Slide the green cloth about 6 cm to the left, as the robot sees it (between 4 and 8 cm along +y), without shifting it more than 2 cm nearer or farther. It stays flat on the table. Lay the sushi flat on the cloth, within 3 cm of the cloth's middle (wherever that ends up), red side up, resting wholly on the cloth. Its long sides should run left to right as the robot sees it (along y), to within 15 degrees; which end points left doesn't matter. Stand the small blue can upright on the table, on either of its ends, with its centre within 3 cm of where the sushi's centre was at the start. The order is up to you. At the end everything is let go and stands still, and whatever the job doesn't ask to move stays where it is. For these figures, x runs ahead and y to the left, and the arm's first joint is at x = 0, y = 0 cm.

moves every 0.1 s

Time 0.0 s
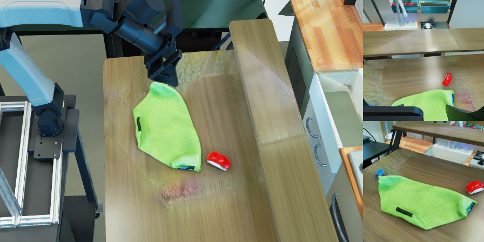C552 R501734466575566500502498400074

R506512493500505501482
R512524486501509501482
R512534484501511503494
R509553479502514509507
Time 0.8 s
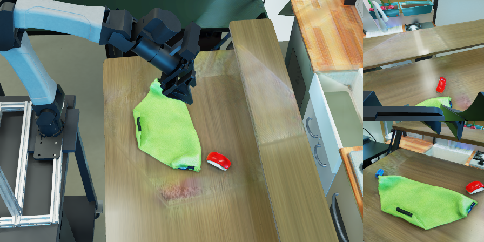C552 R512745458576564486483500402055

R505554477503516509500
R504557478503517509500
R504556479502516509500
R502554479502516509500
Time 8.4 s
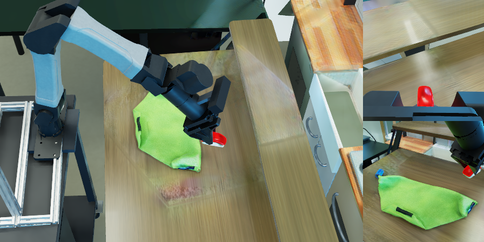C552 R523770444569571485477502403024

R479496516499469502490
R478498517499468501490
R479498517499468500490
R479498517499468499490
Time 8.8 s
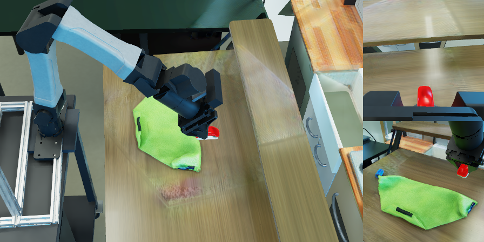C552 R518769448569573506506502400024

R480499517499468499490
R480500517499468498490
R480499516499469498490
R482497516499469496490
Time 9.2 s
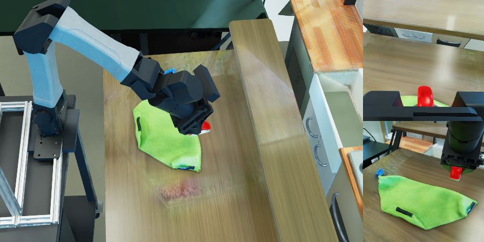C552 R513770453562574526534505406024

R484495515499469495490
R487492514499468494490
R490491512499468493490
R495489511498469491490
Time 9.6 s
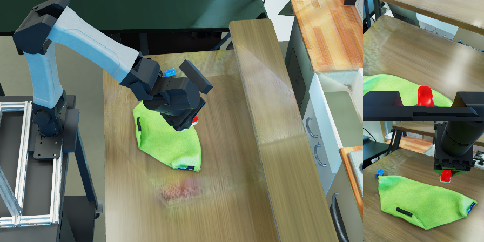C552 R507769457551574545560507420024

R495494510499469492490
R493498510499469494490
R494499509499469493490
R495500509499469491490
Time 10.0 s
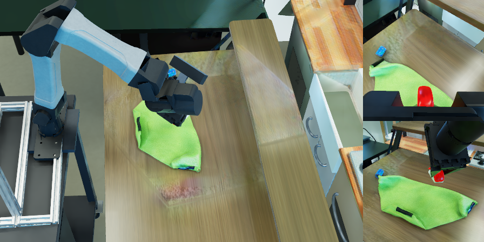C552 R502769462535573559580509441024

R496500508499470491490
R495503508499470491490
R496505508499469491490
R495511509499469491490
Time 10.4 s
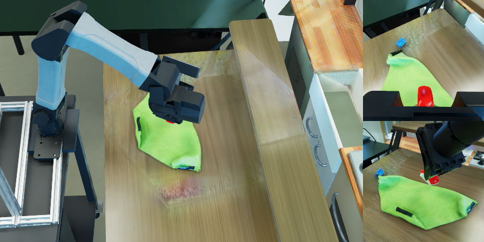C552 R498770464518571568593509466024

R496515509500469491490
R496522509500473492490
R499525508499478492490
R498525506499482494490
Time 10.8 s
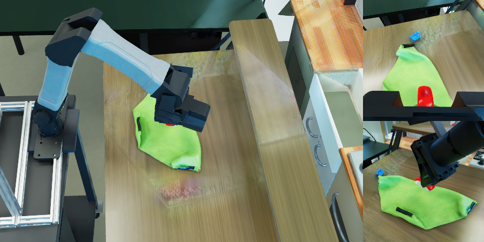C552 R497775466506570571599505487024

R495523505499486496490
R493522503499488498490
R492520502499491499490
R491519503499493501490
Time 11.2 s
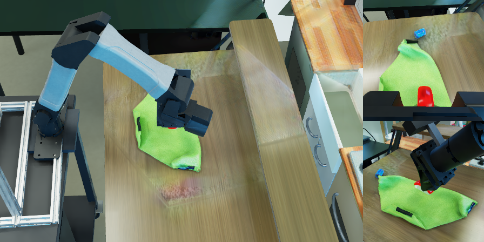C552 R498779467502569572600501497024

R490519503499494501490
R490519503499495502490
R489519502499496502490
R490519502499496502490
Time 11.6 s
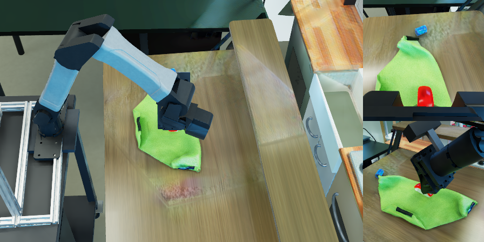C552 R498783467501569572600499500024

R489516503499497503490
R489513503499497503490
R489510503499497503490
R489510502499497503490
R490510502499497503490
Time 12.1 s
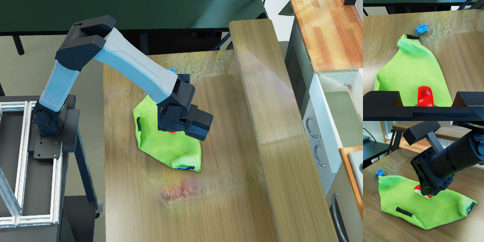C552 R498784467500569572600500500024

R490510502498497502490
R491508502499498502490
R495505501
hold
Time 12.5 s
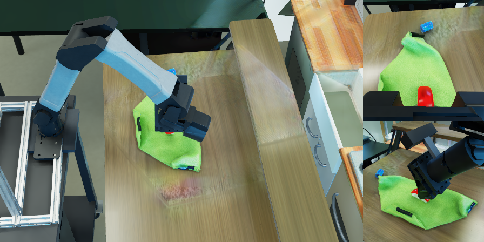C552 R495786468497570572600502502024

hold
hold
R500500500500500500537
R500500500500500500537
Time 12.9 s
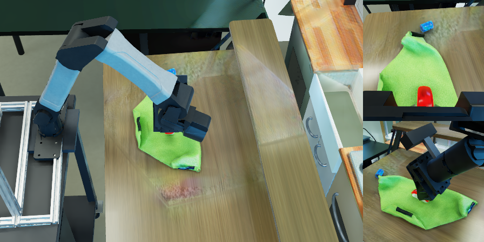C552 R495786468497570571600502502033

R499500500500500500528
R500500500500500500506
hold
hold
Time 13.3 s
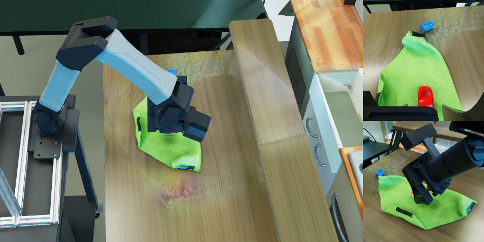C552 R495786468497570571600502503060

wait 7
R504477501498501495500
R507455502496501490500
R508454511491507492500
R508459519488513496500
R503475526487518504500
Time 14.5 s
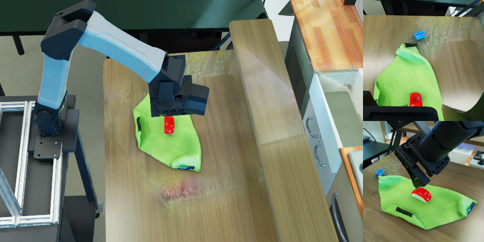C552 R500775473507576565600491500060

R491489527487523513500
R488495524487526516500
R489494521486527515500
R491492520485528513500
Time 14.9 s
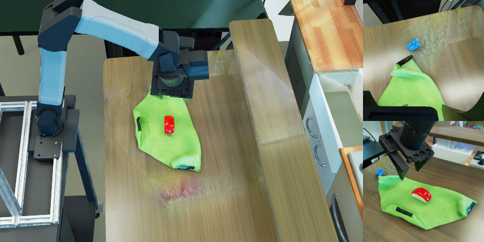C552 R498775483506585552599503484060

R494491520485528511500
R498489520485528509500
R504487520485528507500
R507489521485527507500
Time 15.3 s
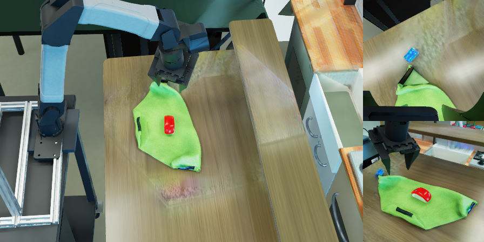C552 R496774492506593537593508464060

R504496522484527509500
R501500522484527509500
R502499523484527508500
R504498523485527507500
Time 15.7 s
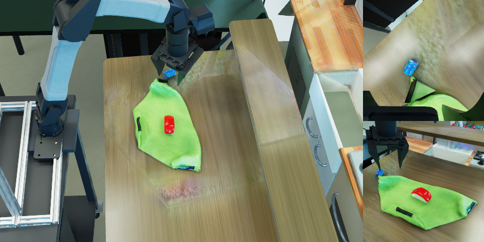C552 R495775501500598519582511444060

R505499524485527506500
R505500523486525505500
R504500521488522504500
R504499518490519502500
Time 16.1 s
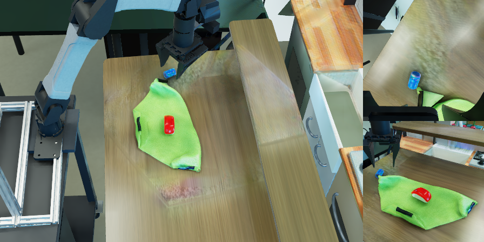C552 R496776509495600505569508428060

R505497511494515500500
R505497510495513500500
R503496509495511501500
R503498511496510501500
